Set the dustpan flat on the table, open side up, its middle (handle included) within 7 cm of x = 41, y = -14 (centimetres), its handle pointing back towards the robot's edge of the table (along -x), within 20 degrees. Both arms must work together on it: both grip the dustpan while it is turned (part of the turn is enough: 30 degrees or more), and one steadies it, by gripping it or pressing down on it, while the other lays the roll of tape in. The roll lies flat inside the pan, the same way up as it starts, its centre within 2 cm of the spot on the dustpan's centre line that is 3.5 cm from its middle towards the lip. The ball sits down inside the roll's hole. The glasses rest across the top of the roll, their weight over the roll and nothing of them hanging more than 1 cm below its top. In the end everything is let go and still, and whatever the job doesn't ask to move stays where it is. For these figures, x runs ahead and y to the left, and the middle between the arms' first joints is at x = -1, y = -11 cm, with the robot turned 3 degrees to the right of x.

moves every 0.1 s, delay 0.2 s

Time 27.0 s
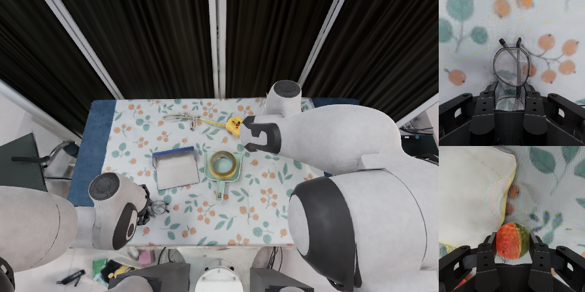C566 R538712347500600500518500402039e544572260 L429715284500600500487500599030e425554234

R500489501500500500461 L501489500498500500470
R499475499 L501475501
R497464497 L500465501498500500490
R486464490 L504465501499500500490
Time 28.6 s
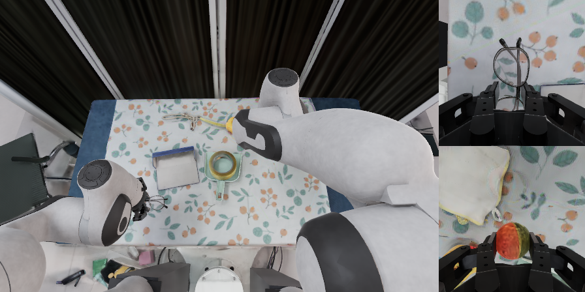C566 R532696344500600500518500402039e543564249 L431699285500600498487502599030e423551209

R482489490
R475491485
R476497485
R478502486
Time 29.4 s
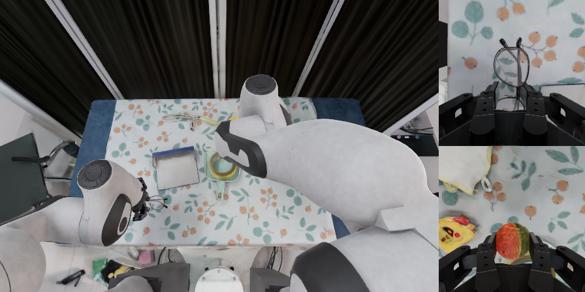C566 R517693335500600500518499402039e540561244 L431699285500600498487502599029e423551209

R477502486
R476502486
R476503486
R478505487
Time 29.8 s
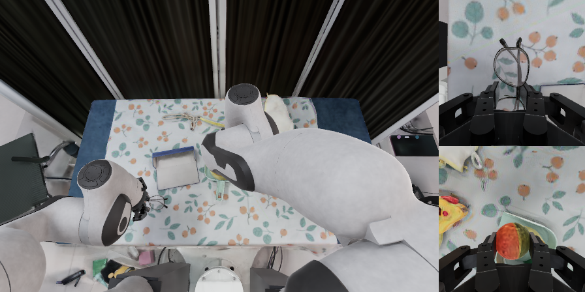C566 R507694330500600500518499402039e538560242 L431699285500600498487502599029e423551209

R478507488
R482513490
R484519492
R493520496
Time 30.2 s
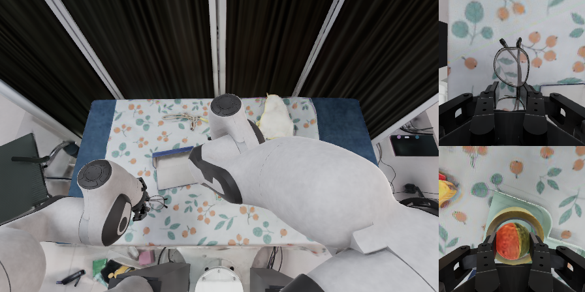C566 R496697323500600500518500402039e535561242 L431699285500600498487502599029e423551209

R497516499
R501509501
R501505501
R500502501500500500519
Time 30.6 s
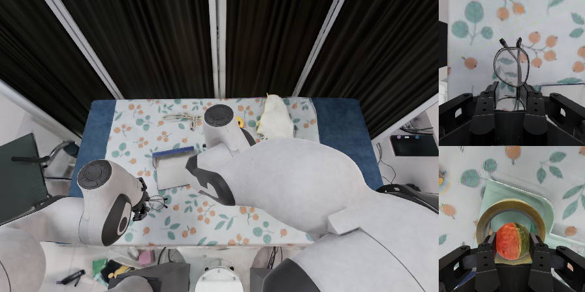C566 R494703322500600500518500402039e533563245 L431699285500600498487502599029e423551209

R500500501500500500519
R500500501500500500519
R500501500500500500513
R500491500
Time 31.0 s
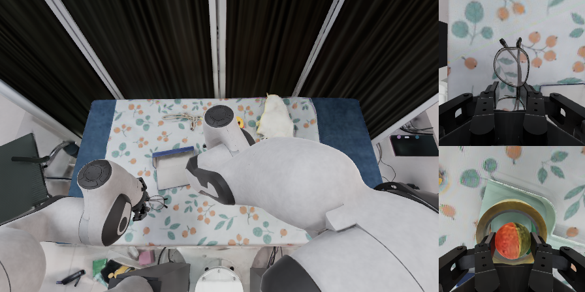C566 R494703322500600500518500402049e533563245 L431699285500600498487502599029e423551209

R500482500
R508466499
R514459498
R522467498
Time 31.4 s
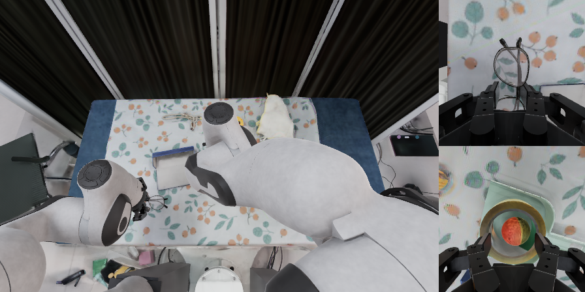C566 R495699323500600500518500402058e534561242 L431699285500600498487502599029e423551209

R524478498
R514494498
R504498499
R497500498
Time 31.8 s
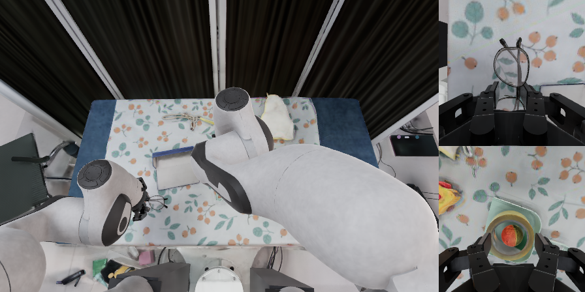C566 R503687323501600500518500402058e538557233 L431699285500600498487502599029e423551209

hold
hold
hold
hold
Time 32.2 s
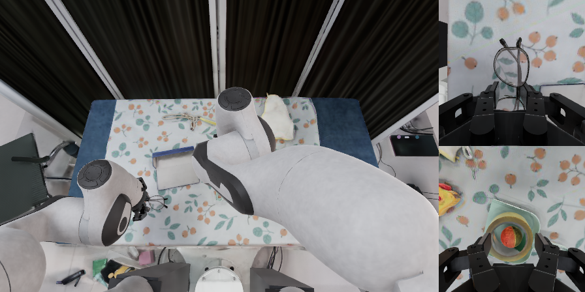C566 R503686322500600500518500402058e539556232 L431699285500600498487502599029e423551209

hold
R512497499 L509494505500503500490
R523494498 L518488510500507500490
R531491496 L526488514500509500490
R528491496 L526494514500509500490
R526492496 L525500514500509500490
R528493497 L526501515499509500490
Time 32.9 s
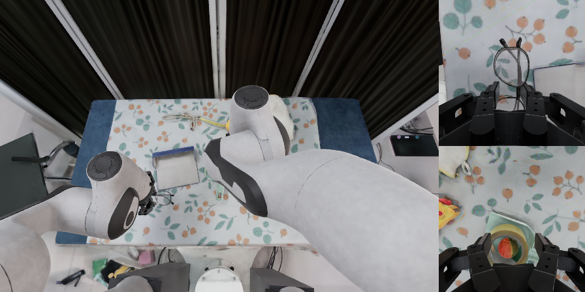C566 R513684322500600500518500402058e541555229 L438695289500600499498501600029e424551209

R529493496 L527500515500508500490
R527492496 L526501514500508500490
R527492496 L526501514500509500490
R528492496 L526501516500509500490
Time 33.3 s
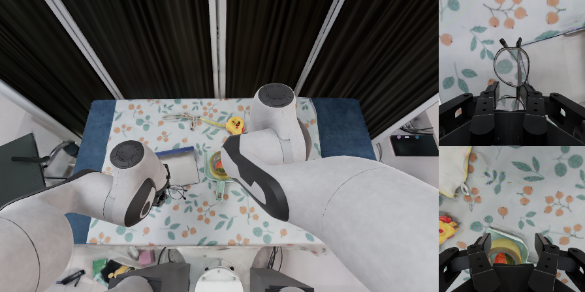C566 R524681321500600500518500402058e544553224 L449695296500600499511501599029e426551217

R528493496 L526501516500509500490
R527492496 L525501515499509500490
R527492497 L525501515499508501490
R529492497 L525500515500508501490
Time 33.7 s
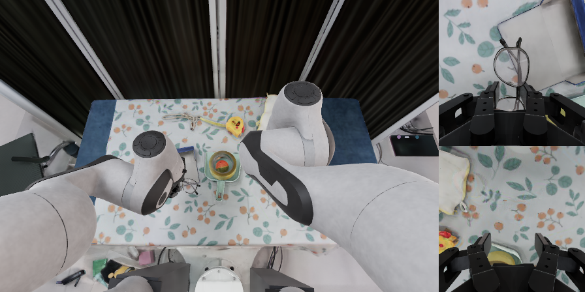C566 R536678319500600500517500402058e547552219 L460696302500600500524500597029e429552225

R529493497 L526501515500509500490
R528493496 L525501514500509500490
R525493496 L524501516500509500490
R523493497 L525501515500509501490
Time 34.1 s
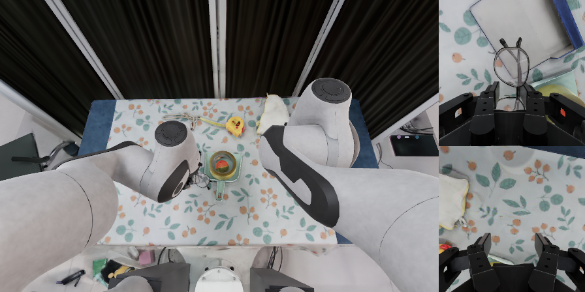C566 R548675319500600500517500402058e549552216 L471696308500600500537500593029e433554232

R513496498 L525501515500508501490
R504499500 L525501516500508501490
R498500500 L525502516500509500490
L524503515500509500490
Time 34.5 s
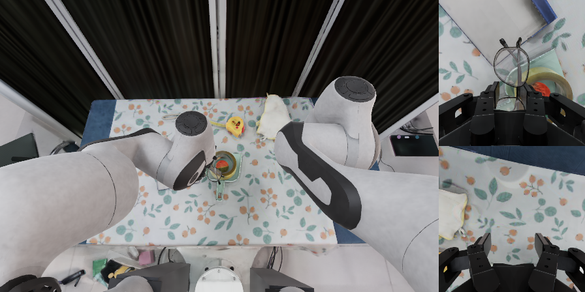C566 R555672318500600500518500402058e550552214 L482696314500600500549500587029e436557239

L523506515500508501490
L523508514500506501490
L515511510500503501490
L507514505
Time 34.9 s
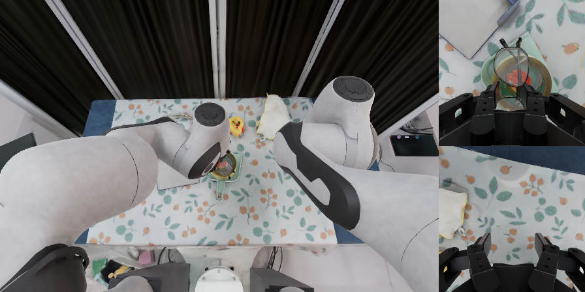C566 R555672318500600500518500402058e550552214 L492697320500600500559500581029e440560246

L499510502
L500506502
L500501501500500501519
L500500501500500501519
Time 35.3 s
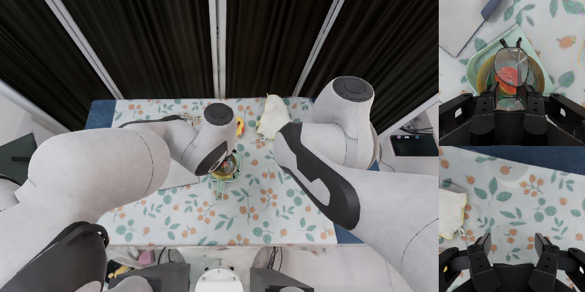C566 R555672318500600500518500402058e550552214 L495702322500600500561500580029e442563251

L499500501500500501519
L499500501500500500512
L498491501
L498480500
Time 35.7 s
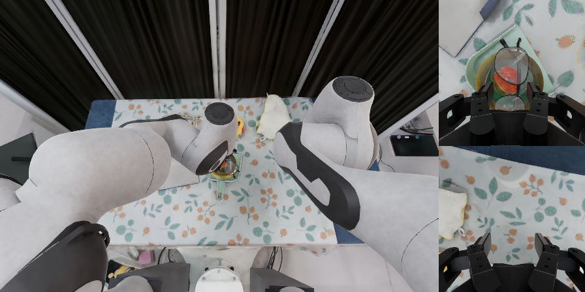C566 R555672318500600500518500402058e550552214 L495701322500600500561500579046e442563250

L494468500
L490464498
L488466498
L493479498
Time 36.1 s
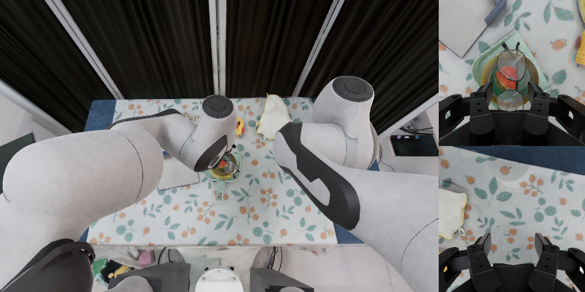C566 R555672318500600500518500402058e550552214 L493691323500600500561500580048e440560245

L491481498
L488482499
L485476500
L489480499
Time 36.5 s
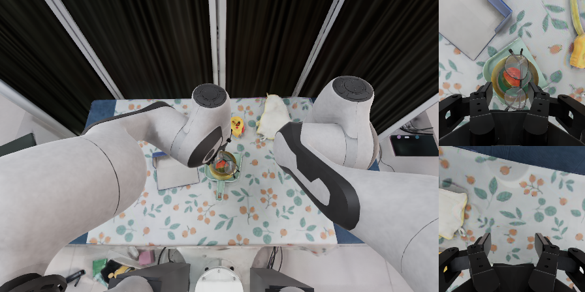C566 R555672318500600500518500402058e550552214 L490683323500600500561500579048e437557239

L495492498
L495494498
L494492499
L494489499
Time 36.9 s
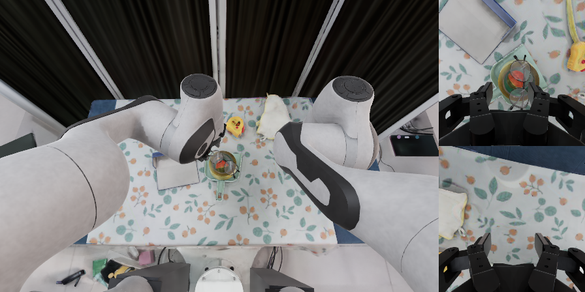C566 R555672318500600500518500402058e550552214 L486676323500600500561500579048e434555233

L495492499
L495495499
L495494499
L495493499
